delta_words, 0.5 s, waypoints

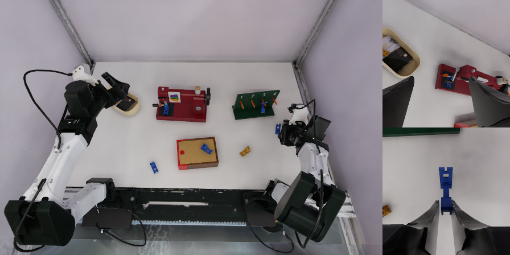R 371 789 396, -7 67 74, 100 0 9, 14. L -285 616 497, 11 30 95, 86 -51 6, 82. Camera 874, -1 88 48, 100 1 0

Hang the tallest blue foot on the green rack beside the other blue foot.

R right 4 up 16 away 56 tipaway 24 ccw 1 tipleft 2 close 14 L right 0
